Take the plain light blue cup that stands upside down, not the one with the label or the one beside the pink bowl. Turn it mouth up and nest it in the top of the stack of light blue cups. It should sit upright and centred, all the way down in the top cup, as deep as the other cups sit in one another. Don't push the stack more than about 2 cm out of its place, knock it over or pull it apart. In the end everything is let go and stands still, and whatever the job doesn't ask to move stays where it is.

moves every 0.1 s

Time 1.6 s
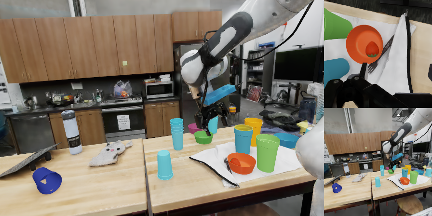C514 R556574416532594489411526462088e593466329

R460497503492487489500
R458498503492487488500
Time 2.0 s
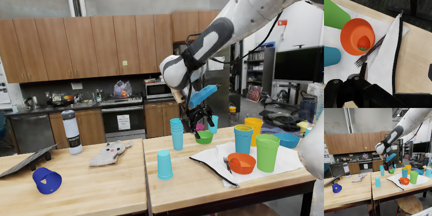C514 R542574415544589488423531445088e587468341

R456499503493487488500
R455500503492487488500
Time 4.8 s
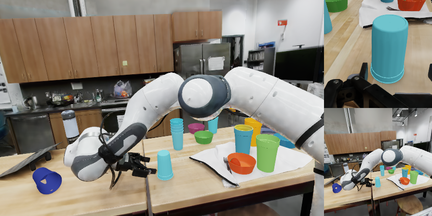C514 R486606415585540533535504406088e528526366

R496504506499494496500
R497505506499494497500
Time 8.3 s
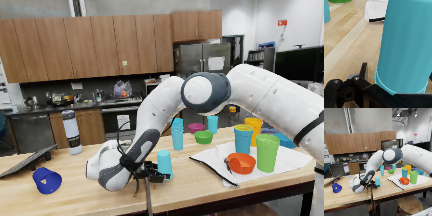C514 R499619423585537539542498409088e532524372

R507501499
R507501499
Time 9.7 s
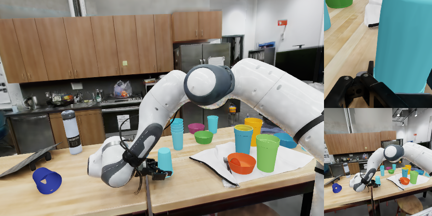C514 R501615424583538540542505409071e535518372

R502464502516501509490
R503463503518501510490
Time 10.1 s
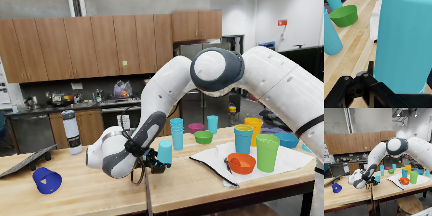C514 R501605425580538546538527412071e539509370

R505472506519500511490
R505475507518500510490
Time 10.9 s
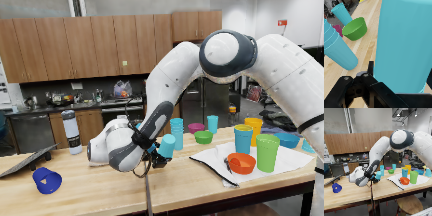C514 R502597426576538553534546418071e543501367

R499500503
R498500501
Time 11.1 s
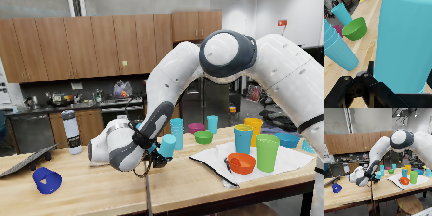C514 R503597427576537553534546418071e543501367

R497499500
R497499499
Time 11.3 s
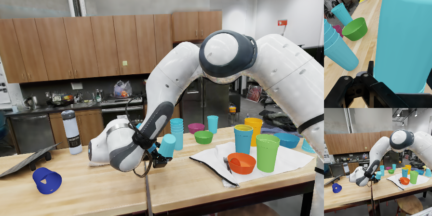C514 R503597427576537553534546418071e543501367

R497499499
R497499500
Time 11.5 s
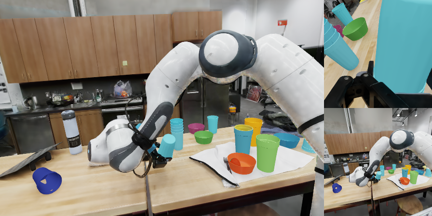C514 R502597426576537553534547418071e543501367

hold
hold
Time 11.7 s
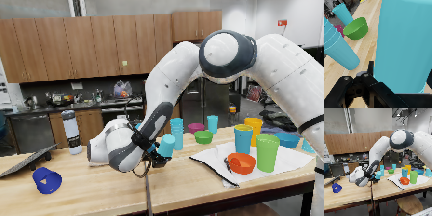C514 R502597426576537554534547419071e542501367

hold
hold
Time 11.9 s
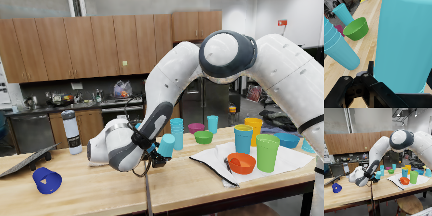C514 R502597427576537553534547419071e542501367

hold
hold
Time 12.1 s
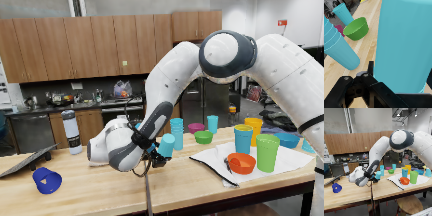C514 R502597427576537553534547419071e542501367

R502494503504501502490
R503487506509501505490
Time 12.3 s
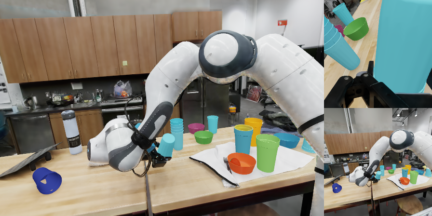C514 R502596427576537554534548419071e542501367

R504477512516500509490
R506469515522500512490
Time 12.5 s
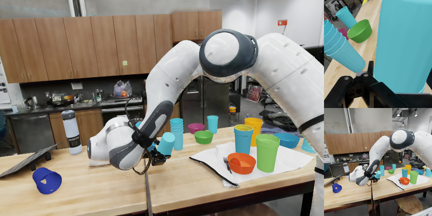C514 R502595429575536555532552421071e543500366

R509464516525499514490
R511464516525499515490
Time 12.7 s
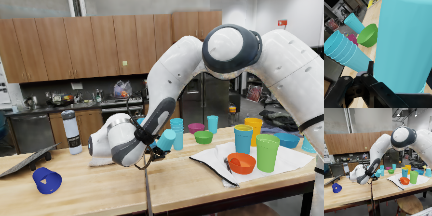C514 R502589432573534559527566430071e545497365

R512465516526498515490
R513466517526498515490
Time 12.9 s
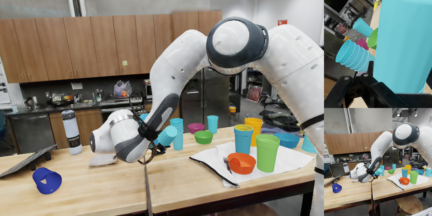C514 R503583435571531563522576439071e547494364

R513468518526497515490
R513469518525497515490
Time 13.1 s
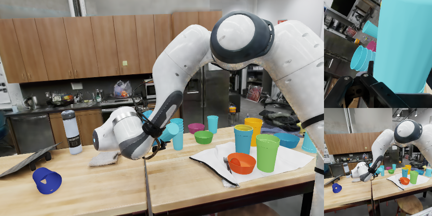C514 R503579438570528566518582446071e548492363

R513470519525497515490
R513471519525498515490
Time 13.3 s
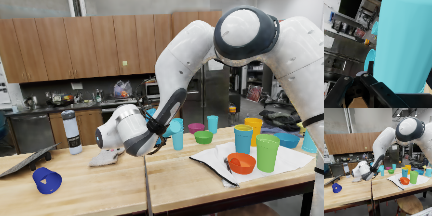C514 R504575441568524570512590457071e550490362

R513472519525498515490
R513474519525497515490
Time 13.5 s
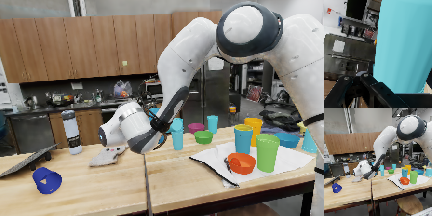C514 R506569446566518573504596472071e552488361

R512475520525497515490
R512476520525497515490
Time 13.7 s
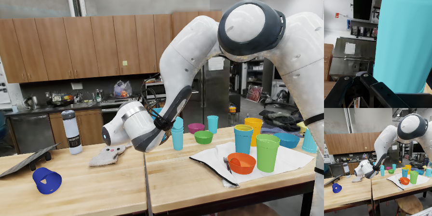C514 R507565449565513575498599485071e553487361

R512477520525497515490
R512478519525498515490
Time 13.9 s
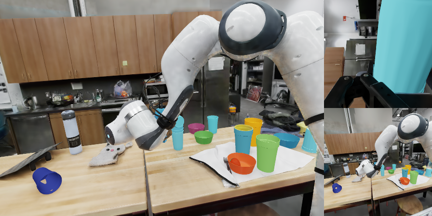C514 R509562453563508577491600497071e553487361

R512478519525498514490
R512478519525498514490
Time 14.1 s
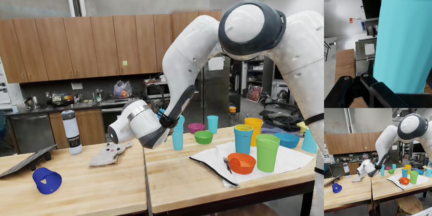C514 R510559457563503578483598509071e554487361

R512479518525498513490
R512480517525499513490
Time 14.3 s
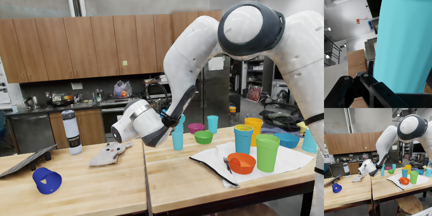C514 R511556460562499578478596518071e554487361

R511483517525499513490
R510485518526499514490
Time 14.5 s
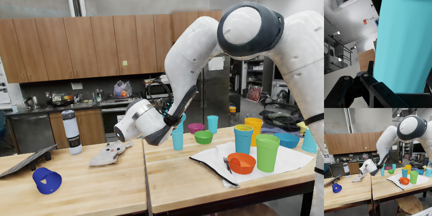C514 R513552463562493578470590533071e554487362

R508488519526499514490
R507490520526499513490
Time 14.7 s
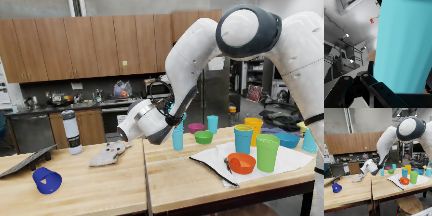C514 R515549466563487577464582543071e554488363

R505493520526500513490
R504495521526500513490
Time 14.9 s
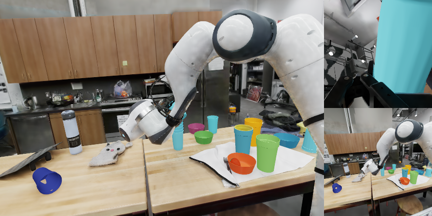C514 R516547470564482575458574553071e553490364

R504497520525500514490
R503498520525500514490
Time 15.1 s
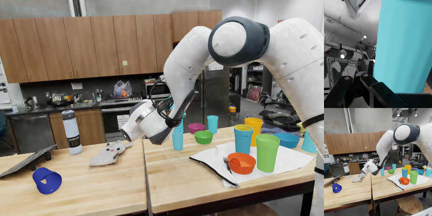C514 R517546472565479573455566560071e551491366

R503499520526500513490
R503500520526500513490
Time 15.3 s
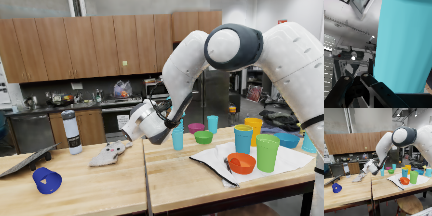C514 R518545475567473569449552569071e549495368

R503503519526500513490
R503506518525500513490
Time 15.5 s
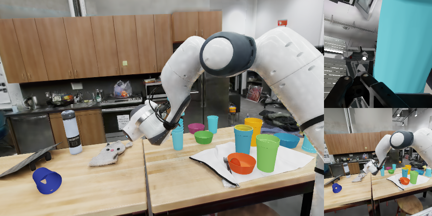C514 R519544478569469566446539574071e547498370

R501507513519501510490
R501508512517501509490
